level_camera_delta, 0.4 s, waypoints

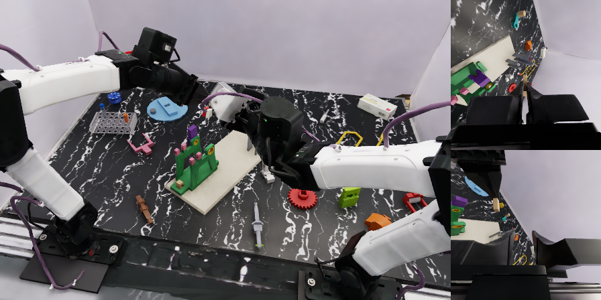R 57 444 629, -33 -3 94, 54 -83 17, 42. L -53 489 711, 50 60 63, 50 -79 35, 8. Camera 716, 0 69 72, 100 0 0

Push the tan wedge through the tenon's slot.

R485506501506494490501 L541460495516512489492
